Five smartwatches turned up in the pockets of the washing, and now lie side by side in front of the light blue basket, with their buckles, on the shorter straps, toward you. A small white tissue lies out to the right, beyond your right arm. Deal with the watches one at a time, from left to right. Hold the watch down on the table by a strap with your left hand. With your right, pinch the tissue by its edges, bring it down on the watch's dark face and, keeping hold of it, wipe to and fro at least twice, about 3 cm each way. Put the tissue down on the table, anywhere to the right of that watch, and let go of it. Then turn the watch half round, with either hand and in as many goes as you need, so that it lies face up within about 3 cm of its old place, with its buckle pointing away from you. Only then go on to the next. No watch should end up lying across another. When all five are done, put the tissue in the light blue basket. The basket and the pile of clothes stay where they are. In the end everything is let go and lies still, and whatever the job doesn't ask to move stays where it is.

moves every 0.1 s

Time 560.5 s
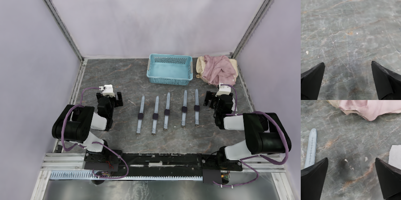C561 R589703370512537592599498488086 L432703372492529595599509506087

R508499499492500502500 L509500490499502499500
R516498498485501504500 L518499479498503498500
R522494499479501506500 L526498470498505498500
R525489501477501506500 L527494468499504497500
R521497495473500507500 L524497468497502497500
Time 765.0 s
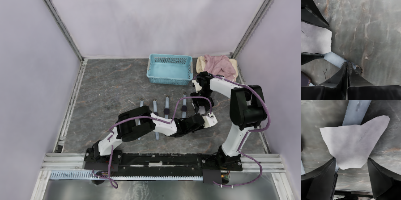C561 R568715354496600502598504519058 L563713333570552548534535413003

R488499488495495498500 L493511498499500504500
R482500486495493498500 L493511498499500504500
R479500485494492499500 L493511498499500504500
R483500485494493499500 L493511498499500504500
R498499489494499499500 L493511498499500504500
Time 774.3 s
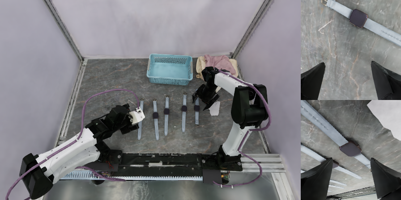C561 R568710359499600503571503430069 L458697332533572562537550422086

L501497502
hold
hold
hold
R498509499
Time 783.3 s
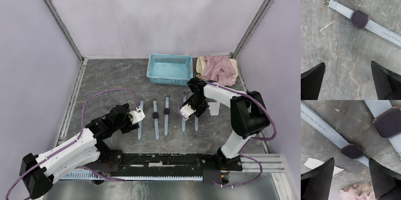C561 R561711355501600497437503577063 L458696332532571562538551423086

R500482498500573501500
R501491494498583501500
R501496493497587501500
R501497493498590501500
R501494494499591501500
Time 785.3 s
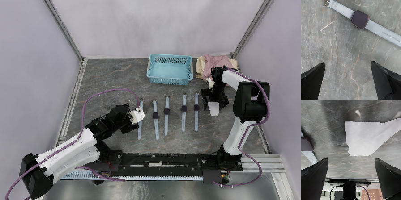C561 R585712355496599488600504498086 L458696332532571562538551423086

R512495503497509500500
R511495501498508500500
R510495501498508500500
R510495501498508500500
R510495502498508500500
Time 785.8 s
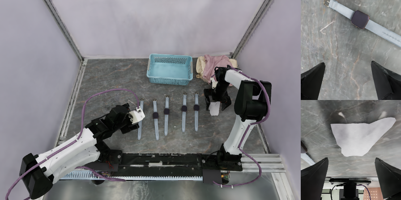C561 R589712355495599486600504493086 L458696332532571562538551423086

R507495502498507500500
R504494502499506500500
R502494502499505500500
R502494502499504500500
R502494502499504500500
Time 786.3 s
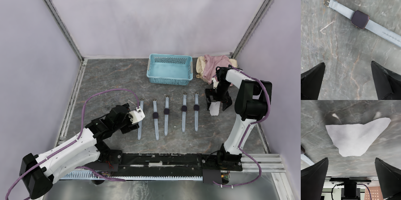C561 R590712355495599485600503491086 L458696332532571562538551423086

R502494502500504500500
R502495501500504500500
R501497500
R500498500
hold
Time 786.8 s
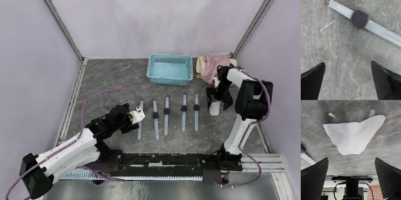C561 R591711356495599485599503487086 L458696332532571562538551423086

hold
hold
R499508500500501500500
R498516499500502500500
R498520499
R498523499
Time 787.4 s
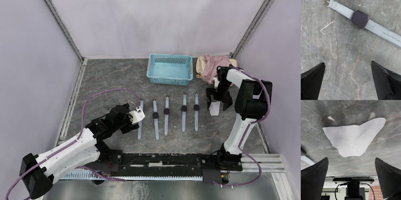C561 R591713356495599485599503485086 L458696332532571562538551423086

R499521499
R499517500
R499515499
R499515498
R499514497
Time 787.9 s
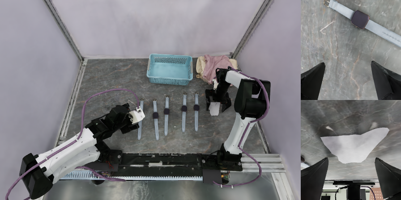C561 R591716356495599485599503485086 L458696332532571562538551423086

R499514497
R499511497
R499510497
R499509497499500501495
R499509497499500501495
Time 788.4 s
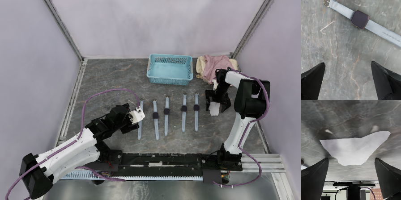C561 R591718356495599485599503485083 L458696332532571562538551423086

R499508497499500501490
R499507497499500500490
R500506498500500500490
R500505499500500500490
R500505499500500500490
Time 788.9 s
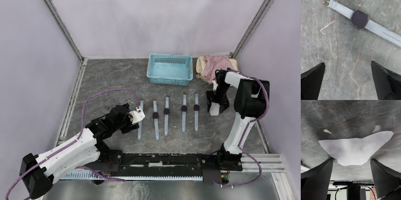C561 R590718354494598483599503485067 L458696332532571562538551423086

R500505500500500500490
R500505501501500500490
R500505502501500500490
R500505502501500500490
R500505502501500500495
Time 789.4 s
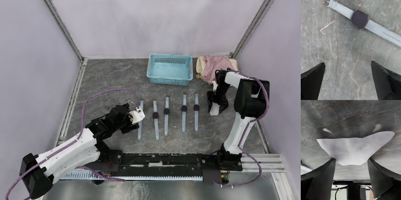C561 R590718354494598483599503485059 L458696332532571562538551423086

R500505502501500500495
R500504502508500499495
R500504502515500498505
R500503502521500497500
R500503505523500496500
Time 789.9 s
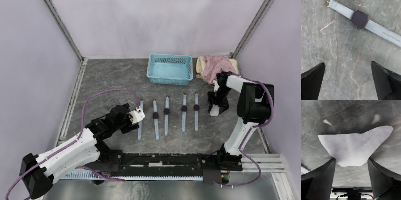C561 R590718353496600497599503485059 L458696332532571562538551423086

R500503505523500496500
R500502505523499496500
R500502505523499496500
R500502504523500496500
R501502503523500496500
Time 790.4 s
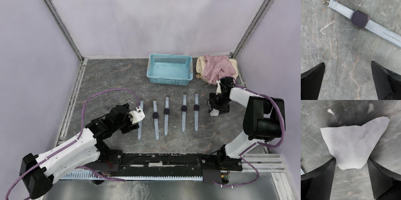C561 R590716353500596527599505485059 L458696332532571562538551423086

R501502503523500495500
R501502503522499495500
R501502503522499495500
R501502503517499495500
R500502503514500496500
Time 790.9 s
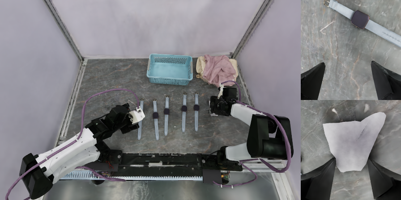C561 R591715353503585553599505486059 L458696332532571562538551423086

R501495505508500496500
R501488506506500497500
R500488505503500498500
R500489504503500498500
R500489504503500498500
R500489504503500498500
R500489504503500498500
R500489504503500498500
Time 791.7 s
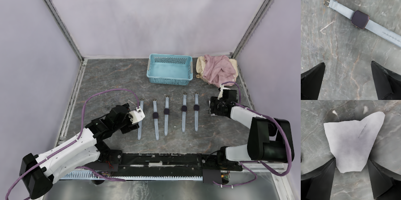C561 R591714353505582556599504486058 L458696332532571562538551423086

R500490505503500498500
R501492505
R501495504
R501496504
R501496505
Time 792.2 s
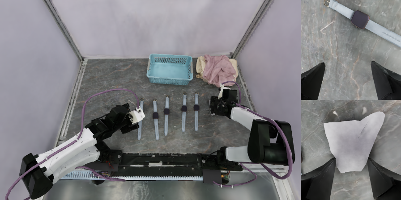C561 R591713353506582557599503486058 L458696332532571562538551423086

R500496505
R500496505
R500496504
R500498503
R500499502
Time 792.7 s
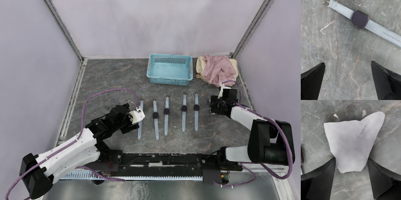C561 R591712354506581558599503486058 L458696332532571562538551423086

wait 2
R493480504
R486461507502499500500
R471452514503499500500
R461457515503499500500
R459477511
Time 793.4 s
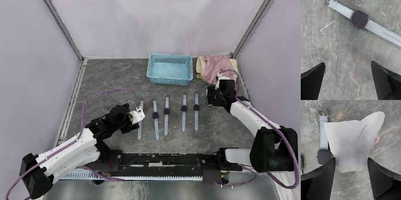C561 R580695362503575566600504492058 L458696332532571562538551423086

R463491507496503500500
R472499506495505499500
R473499508496505499500
R472496512497504499500
R472494514498504498500
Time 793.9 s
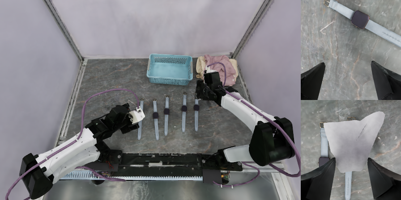C561 R565689368501575566600505493058 L458696332532571562538551423086

R471494516499503498500
R472496517499503498500
R474497517499503498500
R477499522499504498500
R479500526499503497500
